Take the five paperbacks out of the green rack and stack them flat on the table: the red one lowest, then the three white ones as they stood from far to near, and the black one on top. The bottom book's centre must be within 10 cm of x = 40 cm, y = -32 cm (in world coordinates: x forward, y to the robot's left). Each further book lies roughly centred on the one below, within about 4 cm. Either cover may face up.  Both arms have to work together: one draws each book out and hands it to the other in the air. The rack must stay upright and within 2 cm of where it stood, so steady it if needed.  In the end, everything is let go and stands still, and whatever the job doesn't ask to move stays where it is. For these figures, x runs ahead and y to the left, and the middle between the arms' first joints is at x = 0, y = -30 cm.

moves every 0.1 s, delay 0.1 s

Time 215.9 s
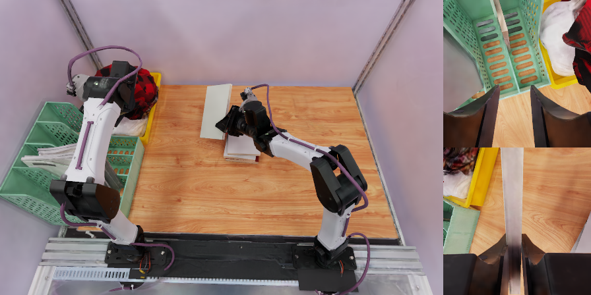C558 R498695398436540566569568525012 L408662375427562527534499594031

R533486503483493519490 L474517510501486493500
R533493498482493519490 L476513510502487493500
R533502493481493518490 L476511510503487494500
R532514484479492517490 L478511507502488494500
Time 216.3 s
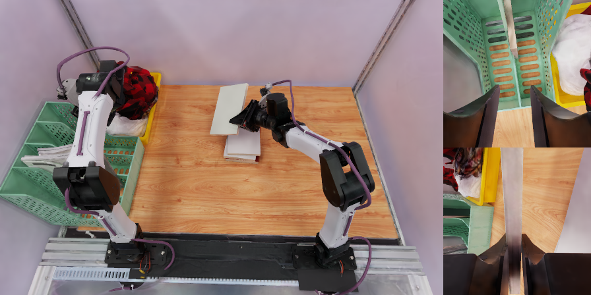C558 R510694401428539558555583512012 L399669377426566514520501598031

R532523479477492516490 L480511505501489495500
R525528478481492514490 L483509504501490495500
R518529480485493512490 L486508503501492495500
R508525485492494509490 L492504501501494496500
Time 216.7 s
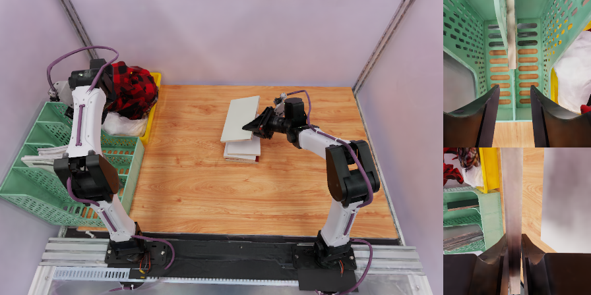C558 R521702397422541547543590492012 L392673379427568506509502600031

R501520491498494506490 L497501499501496497500
R498513497503495504490 L500499499502498497500
R498511500504496503490 L501498498502499498500
R499509499503497502490 L501499499502499498500
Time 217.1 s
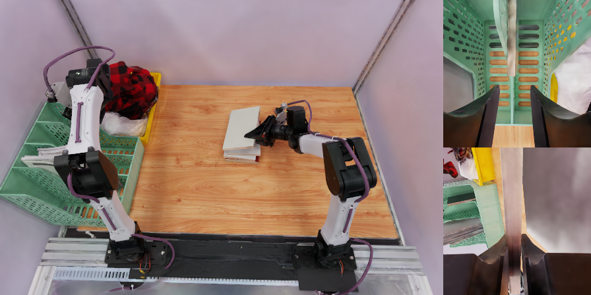C558 R523709394419540542539591488012 L390674380428569503506502600031

R500506499502498502490 L501498498502499498500
R500505498 L501498498
R500504498 L501498498
R500504498 L500497498
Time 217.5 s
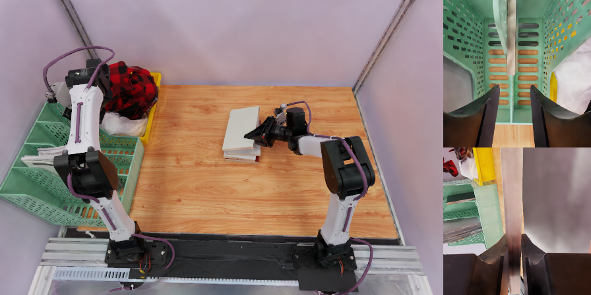C558 R522710394418538543538592490012 L390674380429570503506502600031

R500504498 L500497498
R500503498 L500497498
R501502498 L500497499
R501502498 L501497499
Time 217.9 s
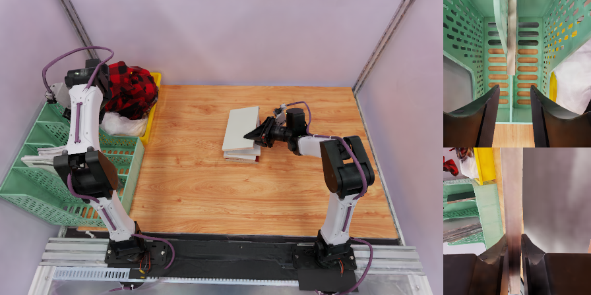C558 R522710394418537543537592491012 L390674380429571503505501600031

R501502498 L500497499
R501502498 L500497499
R500502498
R500502499
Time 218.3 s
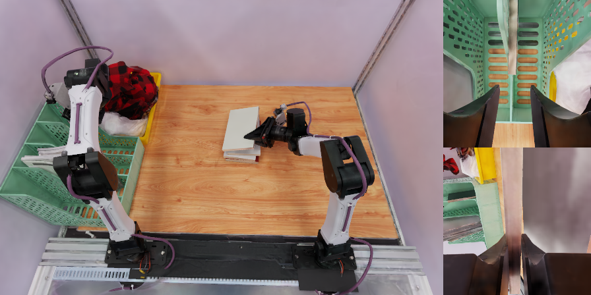C558 R522710394417537542537593491012 L390674379429570503505501600031

hold
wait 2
R500501500499500499537 L495501500499500505500
R500500500499500499537 L490502499499500510500
R500500500499500499533 L486502499499500515500
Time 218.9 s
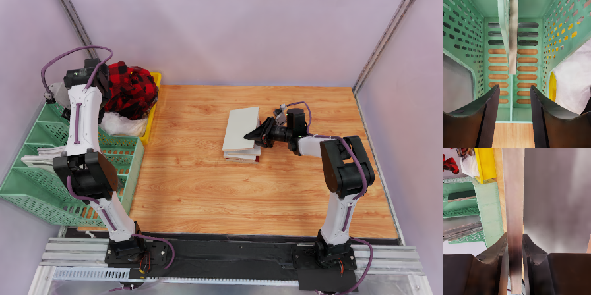C558 R522710394417537542537593491030 L390673379429570503505500600031

L482502499498500519500
R504499501 L484503502499501516500
R508499500 L488506504500501512500
R517498499 L491510505500501508500
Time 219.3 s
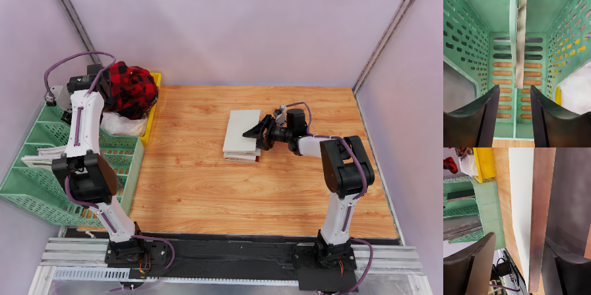C558 R522711394417538541537592490048 L386675377422562502504502600031

R526498497 L493514504500501506500
R533495495 L493515504499501506500
R535490492 L493517503499501505500
R530473491 L495510510499501505500
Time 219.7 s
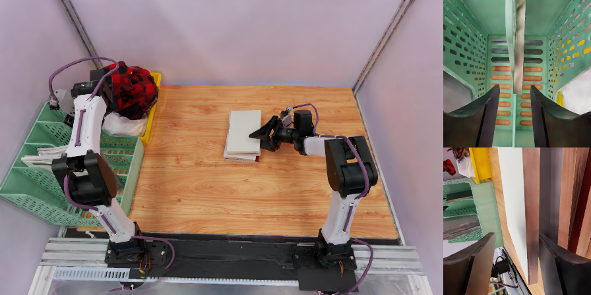C558 R530713394418539542537592488048 L385680378420560502504502600031

R523457491503498500500 L496504517500502504500
R513444492504497500500 L497500521499501504500
R505440495504497501500 L496501523499501504500
R500444499504498500500 L496504521497501504500
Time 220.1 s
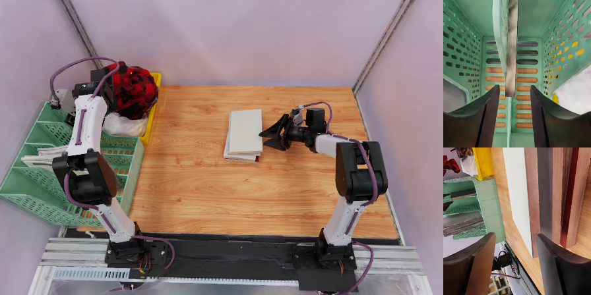C558 R537705392418539541537592487048 L385680381420560504504499600031

R500459499 L498507513496501504500
R501476498 L498510509496501501500
R501486498 L498513506496501499500
R501489499 L497518506496501497500
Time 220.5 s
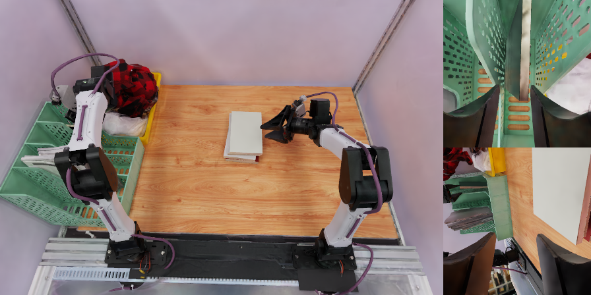C558 R537696391417538541537592489048 L384680384420559504504499600031

R501487501 L498522507496501495500
R501486502504500499500 L498525508496502494500
R501486502504500499500 L498523507496501495500
R501488503504500500500 L498523507496502497500
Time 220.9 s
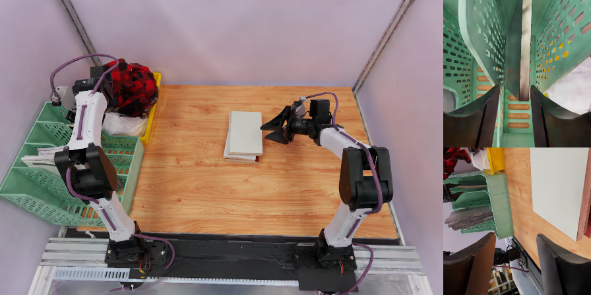C558 R537695391417539540537592488048 L384682384422562504504499600031

R501493502 L498524506496502497500
L498526506496502497500
R501503501 L497528505495501497500
R501503501 L497527504495501497500
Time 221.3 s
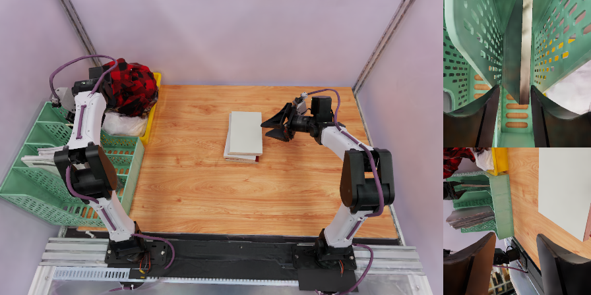C558 R537692391417537541537592491048 L384683385423563505504498600031

R501503501 L498524504495502498500
R500502501 L499523503495502498500
R500502500 L499520503495502499500
R500502500 L499518503495502499500
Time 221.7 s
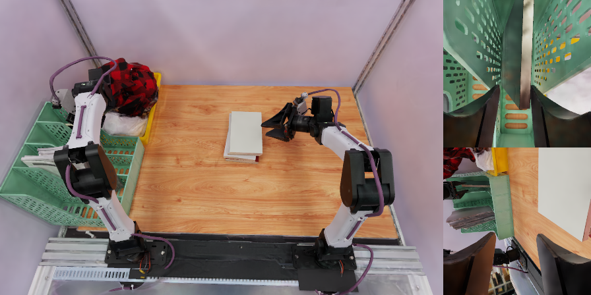C558 R538692391417537541537592491048 L383685385424564505504498600031

R500502500 L499518502495501499500
R500502500 L499518502495501499500
R500502500 L500517502495501499500
R500502500 L500512501496501499500
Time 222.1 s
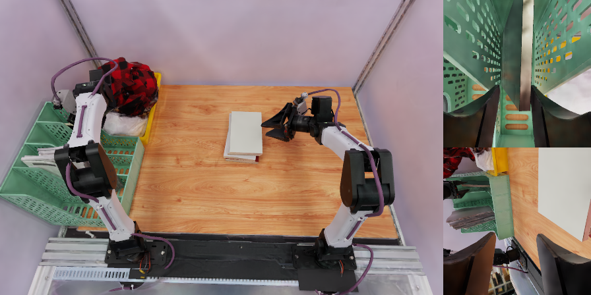C558 R538692391417537541537592491048 L383688386424565504505500600031

R500502500 L500505501
R500502500
R500502500 L500498500
R500502500 L500498499
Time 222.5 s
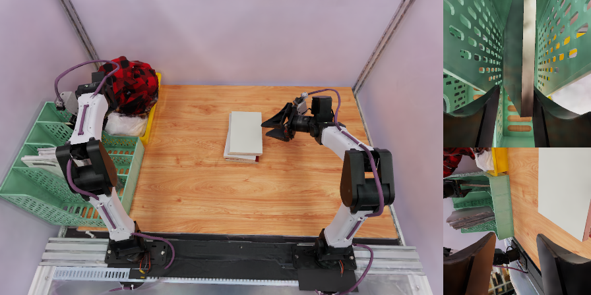C558 R538692392417537541537592491048 L383690386424565502506503600031

R500502500 L500498500
R500503500
R500503500
R500503500
R500503500
R500502499
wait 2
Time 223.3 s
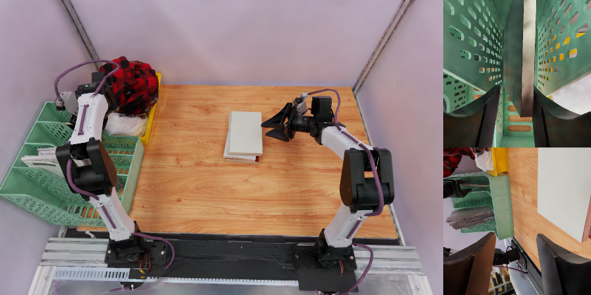C558 R538692392417537541537592491048 L383690386424565502506503600031

hold
R500501499499501500508 L500497500501502500469
R500500499499501500508 L500496500501504500469
R500501499500500500506 L500495499501508500479
L501495503503511500491
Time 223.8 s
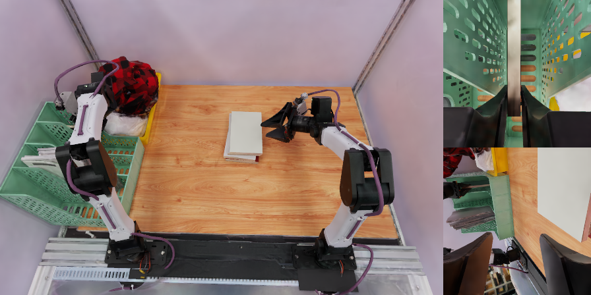C558 R538693391417537541537593491055 L383690385424565502508506600011

L503493503504513499491
L504490504504514499491
R482494504507500495500 L513480504505514499491
R465488509513500491500 L521471504506513500491
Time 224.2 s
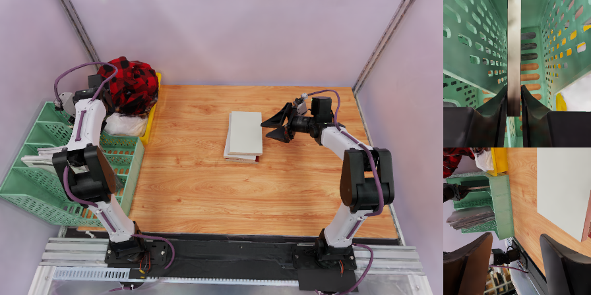C558 R538693391417537541537593490055 L383690383425566509517507598011

R448482513520500487500 L529461502507513500491
R437475515525500485500 L533454499506512502491
R438468520530502484500 L535451496506512502491
R444465525533505484500 L533449495506511502491
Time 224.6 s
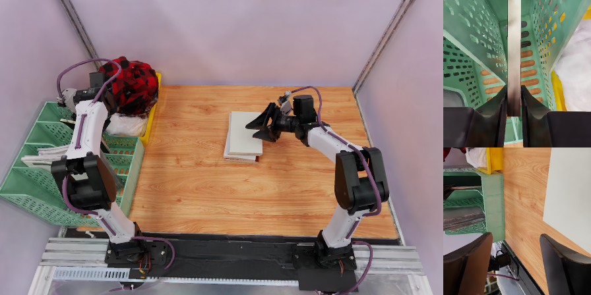C558 R522693391419541541546589502055 L391684383429568518529504596011

R447467523534507484500 L531450492506510502491
R448469521533507485500 L530452490505510502491
R450474515533508485500 L531455489505510502491
R452476511533508486500 L532457488504511502491
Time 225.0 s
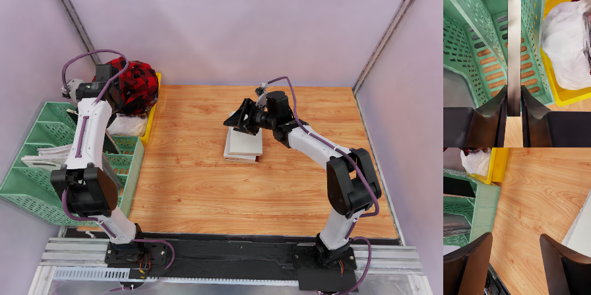C558 R504687392424540551557578524055 L400673382431568527538502592011

R456483504533509486500 L534460486504511502491
R458487499533510487500 L535462484504511502491
R463491492534511488500 L540466483503513501491
R467498485533512488500 L544469482503514500491
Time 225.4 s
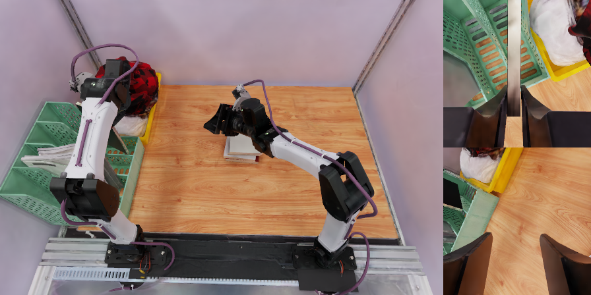C558 R488684389429534561566561543055 L411665379435568535550503587011

R473505480532512489500 L551474486503516499491
R475501478533513491500 L557479489503518498491
R477499478535513493500 L559485495503518497491
R478499477535514494500 L558490500502518497491
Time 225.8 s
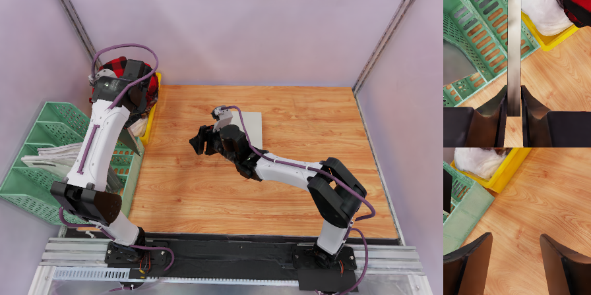C558 R477690377433524571573540555055 L428660375444569545566504575011

R478500477535514496500 L554497506501516497491
R478499478534514497500 L553505512500516497491
R475495486534514499500 L547510515499514497491
R472493492534514500500 L542510516499513497491
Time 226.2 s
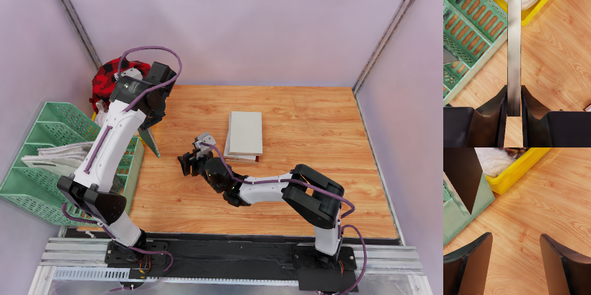C558 R467697367437508577577516561055 L444661375455572552578505562011

R470484514528513501500 L528503514502509497491
R466470532522511504500 L518496512504506497491
R471459541514509507500 L511491509506503498491
R479459543509507507500 L508490508506502498491
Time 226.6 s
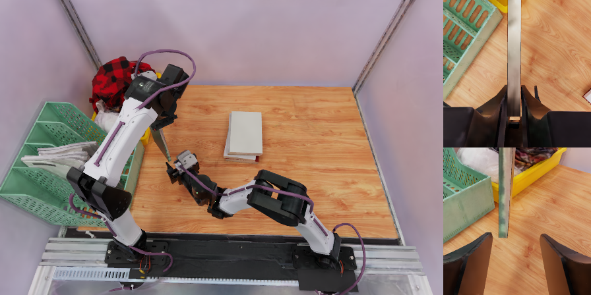C558 R455700368441492580581499559055 L451666376460576552583506555011

R491476531504506503500 L507490508506502499491
R496492518501504500500 L507490508506502499491
R497503506500502497500 L507491507506501499491
R496505501499501497500 L504493506505501499491
